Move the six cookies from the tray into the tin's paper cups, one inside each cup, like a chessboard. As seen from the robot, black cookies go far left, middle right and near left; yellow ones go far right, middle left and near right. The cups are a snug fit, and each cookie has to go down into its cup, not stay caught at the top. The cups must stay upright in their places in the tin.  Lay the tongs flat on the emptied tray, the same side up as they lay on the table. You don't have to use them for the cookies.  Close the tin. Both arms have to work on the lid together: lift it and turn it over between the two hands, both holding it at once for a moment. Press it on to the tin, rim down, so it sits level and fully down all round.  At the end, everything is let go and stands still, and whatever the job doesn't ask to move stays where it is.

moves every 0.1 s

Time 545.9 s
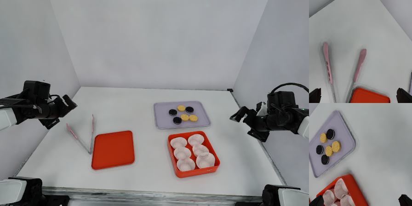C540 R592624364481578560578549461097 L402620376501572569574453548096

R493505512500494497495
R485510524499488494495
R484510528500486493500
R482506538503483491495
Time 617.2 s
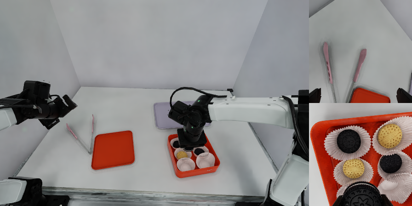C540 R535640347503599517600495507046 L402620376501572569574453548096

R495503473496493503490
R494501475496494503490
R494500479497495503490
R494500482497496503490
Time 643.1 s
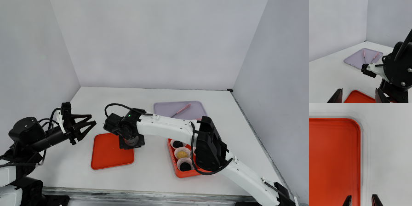C540 R475652357495592539598498519025 L441607355578502562562499422042

hold
R499496501
R498495502
R498495502
R498495501
R498495500
R498495500
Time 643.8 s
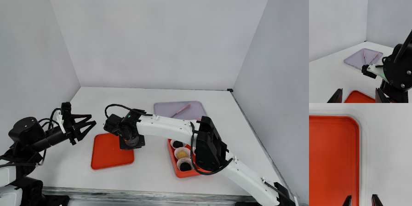C540 R475652357495592539598497519025 L441607355578502562562499422042

R498496500
R498496501
R498496500
R498496500
R498497500
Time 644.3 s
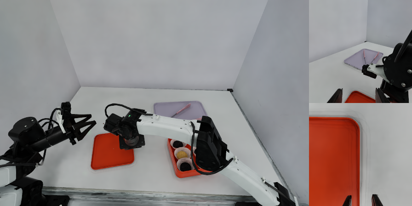C540 R475651357495592539598498519025 L441607355578501563563499422042

R499498500
hold
R500503499
R500503499
R500514501
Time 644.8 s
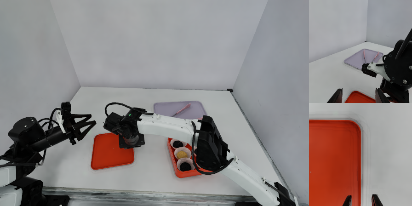C540 R475651357494592539598499519025 L441607355578501563563499422042

R499524503
R499529503
R497527503
R497523503
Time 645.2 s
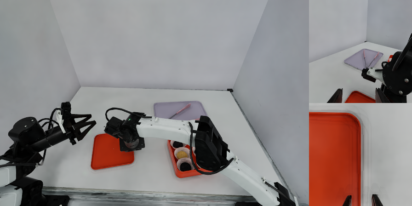C540 R475656357494592539598498519025 L441607355578501563563499422042

R498522503
R499520502
R499516502
R499513502
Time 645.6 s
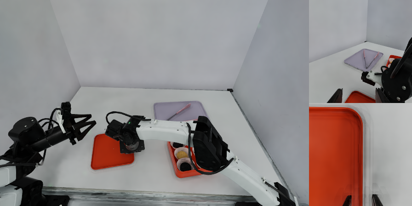C540 R474660357493592540598499519025 L441607355578501563563499422042

R500511502
R501510502
R502511501
R502511501
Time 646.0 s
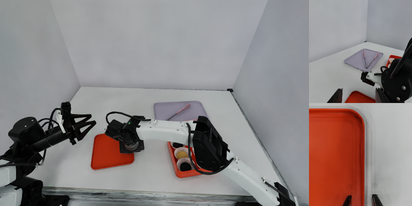C540 R474660358492591540598500519025 L441607355578501563563499422042

R502511501
R502510501
R502510500
R502509499499500498475
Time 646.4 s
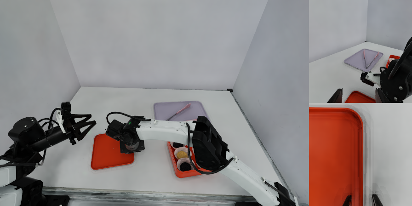C540 R474661358493592540598499519019 L441607355578501563563499422042

R501506499499500499475
R501503499499500499487
R501503499
R501503499
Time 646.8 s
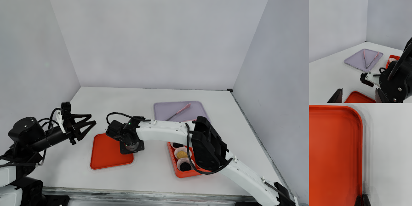C540 R474661358493592539598500519001 L441607355578501563563499422042

R502503499
R501488499498500504500
R500473498497500509500
R499462498497500512500
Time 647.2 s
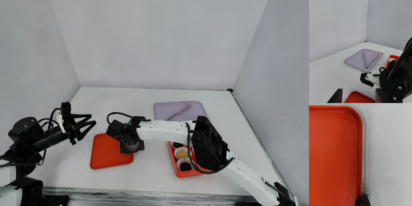C540 R474661358492592539598501519001 L441607355578501563563499422042

R498448499497500516500
R492434500497500521500
R486426503499500524500
R485428506504504528500
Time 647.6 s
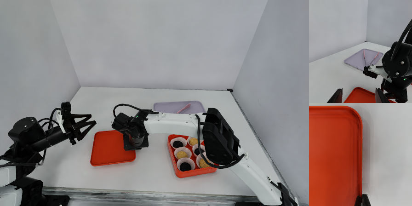C540 R477655356486594532598508519001 L441607355578501563563499422042

R489438507508509530500
R495451506510513531500
R494454508511516533500
R490450513513517535500
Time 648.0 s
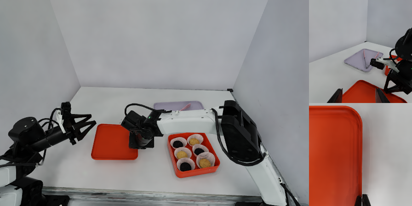C540 R481650355473589536596525511001 L441607355578501563563499422042

R488445516515519537500
R488442517517519537500
R490442517517520538500
R492443517517520537500
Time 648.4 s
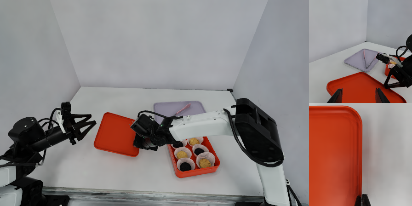C540 R484647357462579549590544500001 L441607355578501563563499422042

R493443515517520537500
R493443513517520538500
R494443511517520538500
R496443511517520538500
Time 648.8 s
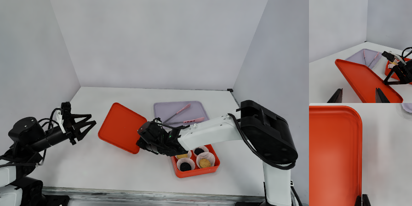C540 R486645359456565562579561492001 L441607355578501563563499422042

R498442512516520538500
R500442512516521539500
R502443511516521539500
R504443510516521539500
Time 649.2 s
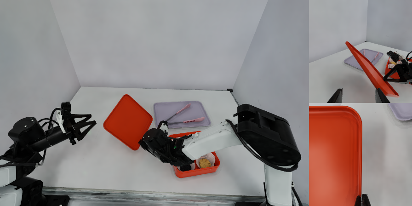C540 R488642361455549575563577488001 L441607355578501563563499422042

R506446508516520539500
R507450508515519537500 L512496491499500499500
R508457506513518534500 L524492483
R508464505511516530500 L530490479
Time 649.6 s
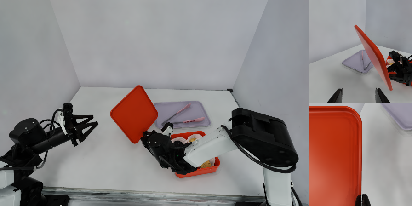C540 R489636363458529586542590490001 L446605351580499560560501420042

R509468503510515528500 L531490480496497499500
R510469502510514527500 L527491487494493499500
R511470501509513526500 L525490490494492499500
R512471500510514527500 L526486493496491498500
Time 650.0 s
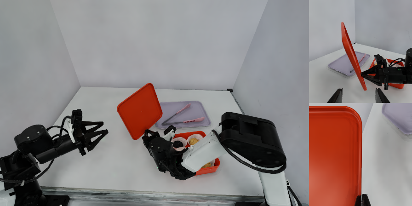C540 R491635364464517592526596492001 L458604341583501556556500417042

R513471499509514527500 L525487499496490498500
R513473499509513526500 L524487502496491497500
R510474498507509521500 L519485510498491495500
R507473498505506517500 L514480515500492492500
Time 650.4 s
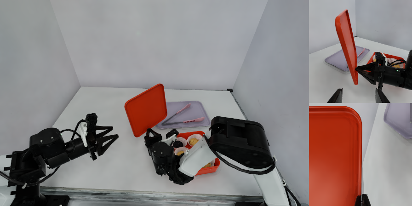C540 R494633365472507596513599496001 L466608340579510560560500420042

R505475497504504514500 L513479516501494490500
R503478496503502511500 L513477513502497489500
R502479496503501510500 L512475509502499489500
R501481495502501509500 L511473508502499489500
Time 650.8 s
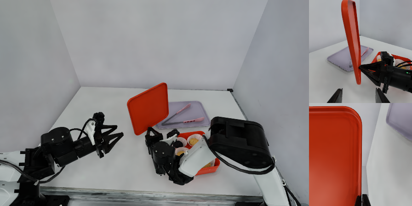C540 R494631365473504596508600498001 L469610344577510563563499422042

R501483496502501508500 L511473507502499489500
R501486497501500506500 L511476507501500490500
R501488499501500505500 L511479508501500491500
R501490500501500503500 L509479506501500492500
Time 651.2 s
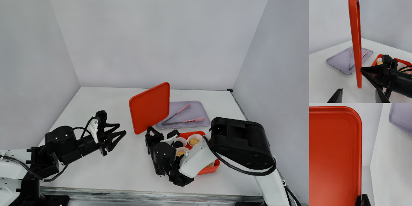C540 R494629364474502596504600499001 L471609345577509563563498423042

R501493500 L508478504501500492500
R500497500 L505478502501500492500
L504479502501500492500
R499502500 L504480502501500493500
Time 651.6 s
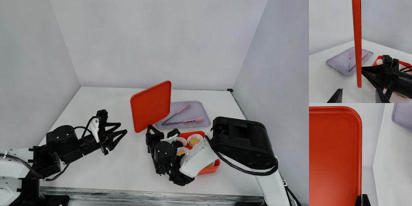C540 R495627364474501597501600499001 L472609346577508563563498423042

R499502500 L504481502501500493500
R500502500 L504483502501500494500
L502489501500500496500
L501496501
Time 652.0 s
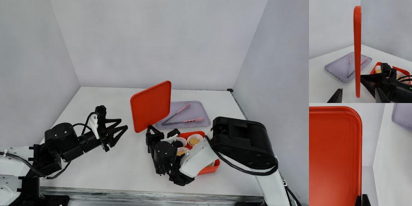C540 R495627364474501597501600499001 L473604346578502563563495423042

hold
hold
hold
L508499507
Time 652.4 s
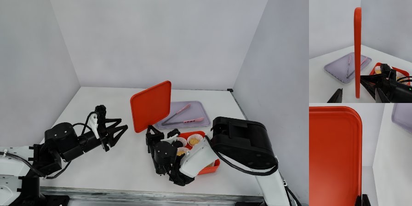C540 R495627364474501597501600499001 L473604346578502563563494423042

L516496516
L524496522500501501491
L525494525501501500491
L520496518501502499491
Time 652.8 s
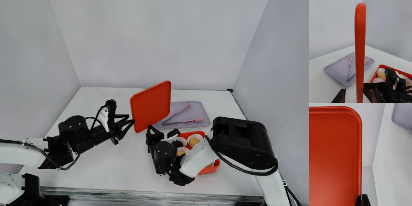C540 R495627364474501597501600499001 L479604353576504564565494424034

L515497512
L508498504
L504497501
L502497499
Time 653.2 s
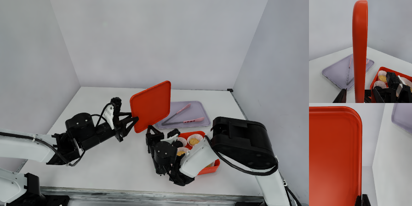C540 R495627364474501597502600499001 L482603356577504564564494424032

L501498499
hold
hold
L501500500501501501469
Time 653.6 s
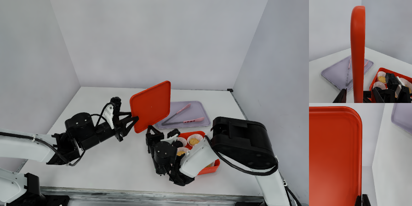C540 R495627364474501597502600499001 L482603356577503563563494423025

L501500500501501501469
L501500500500500501483
L501501500500500501492
L500501500500500501492
L500501500500500501492
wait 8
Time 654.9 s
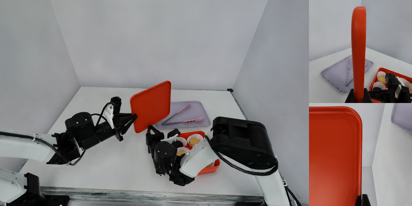C540 R495627364474501597502600499001 L483603356577503563563494423009

R499500500500500500524
R499500500500500500524
R499500500500500500520
L500498500
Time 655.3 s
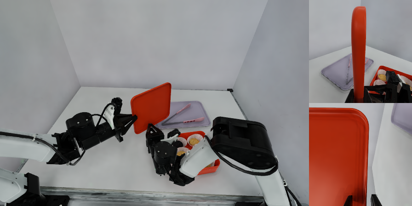C540 R495627364474501597502600499023 L483604356578505563563495423009

L500496500
L500496500
L500496500
R503498486 L500496500
R507496472500499499500 L500496500
R511494458 L500496500
R511492465501499500500 L500496500
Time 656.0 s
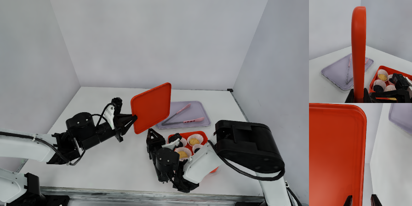C540 R495628355471502596505600499023 L483604356578505563563495423009

R517490473503497498500 L500496500
R524491480505495494500 L500497500
R532492489507491489500 L504500498506502504492
R531488496508486487500 L509502496512505509492
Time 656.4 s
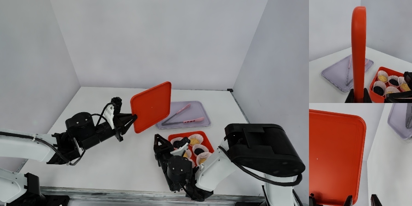C540 R504627349466503594515599503023 L483603356578504563563497422009

R528486501509482486500 L513506495517507514492
R526487504510480485500 L516508494520508517492
R524489504510479484495 L517509493521509518492
R521491501510477483495 L517508492522510519492
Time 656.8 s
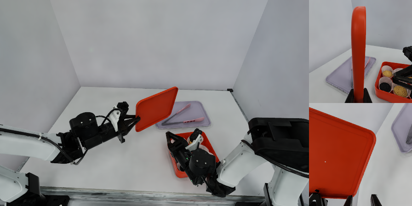C540 R515624351453503588529595512021 L486605355581505559557519420009

R520491499510476483494 L517509491523510518492
R520494498510475481500 L518510490523511518492
R519499497510475479500 L518514490524511518492
R518503495509474477500 L519514489524511517492
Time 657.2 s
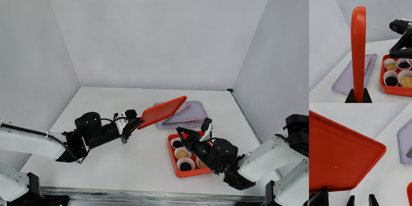C540 R525619354440502580540588527017 L490608354584507553545544422009

R518507494508474476500 L519513488524512516492
R518510492507473475500 L519512487524512516492
R519514491507473475495 L519512487525513515492
R519518489505472474495 L519513487525513515492
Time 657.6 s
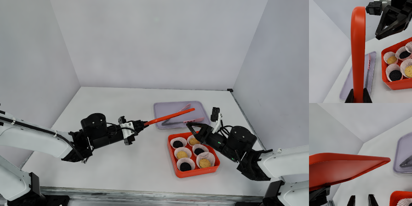C540 R535615357428506569549575544015 L495611352588509547530565430009

R519521488504472473495 L519516487525513514492
R518520487503471474500 L519518486525513514492
R517514488504471476500 L519518486526513513492
R518509490505470477500 L519518486526513513492
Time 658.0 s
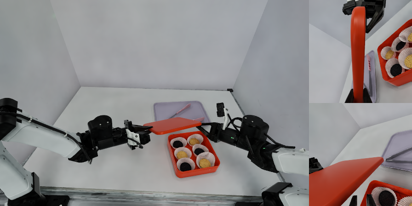C540 R544618358421520558556562555012 L499616351591512540515580443009

R520509489505471478500 L518518486526513512492
R521508488505471479500 L518519486526514512492
R522509487505471480500 L518520486526514511492
R523511487504471480500 L518521486526514510492
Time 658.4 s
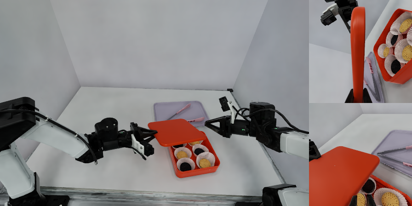C540 R554618360417536543556541572012 L504622349593514533498594465009

R524512486504472480500 L518522485526514509492
R525510485504472481500 L517523485526515509492
R526509484504473482495 L517523485527515509492
R527508484504473483495 L517522485527515509492
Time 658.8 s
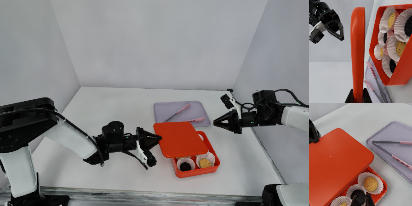C540 R563619362420552529547524585007 L508629347595516525487598489009

R527507485504474484500 L513516487520512506492
R528506486504475483500 L508510488512508504492
R519505486501481488500 L504505489506506502492
R519505487501483488500 L503504491502504501492
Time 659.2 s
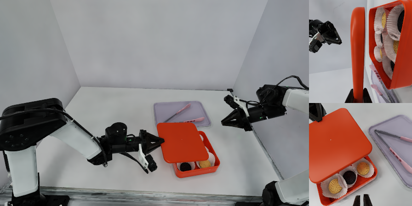C540 R571619362424563518531510594004 L510631346596516522483598503009

R518506488500485489500 L503505491501504502492
R520505493500487489500 L502505491500503502492
R515504495498491493500 L502506492499503502492
R512504494498492494496 L501506495
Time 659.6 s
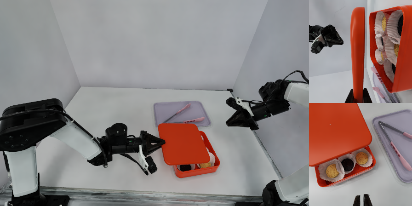C540 R576619361430570513521503598004 L511631344597515520483598505009

R511504495497493495500 L500506498
R511503497498494495500 L499506500
R512503498497495496500 L499505501
R511503497497495496500 L499504501
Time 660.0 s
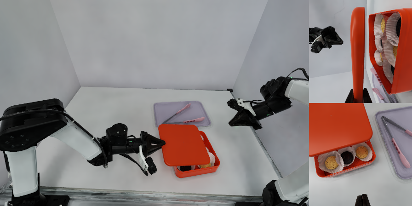C540 R579620361434574510514499599000 L511631344597516518483598505009

R511502497497495496500 L499503501
R509502497497496497500 L499503501
R505502497496497498500 L499502501
R503502496495499500500
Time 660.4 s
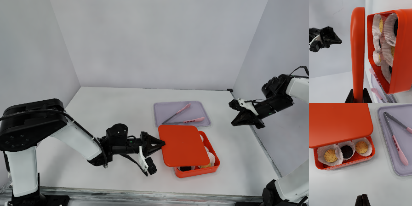C540 R582620361437577509509496599000 L511632344597517518482598504009

R501502496494500501500
R500502497494501502500
R500502497494501502500
R500502498495501502500
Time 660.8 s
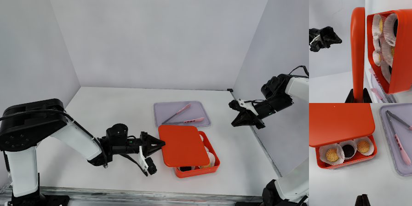C540 R582621361437578507509499600000 L511632344597517518482598504009

R500500498497501502500
hold
R499498500
R498498501
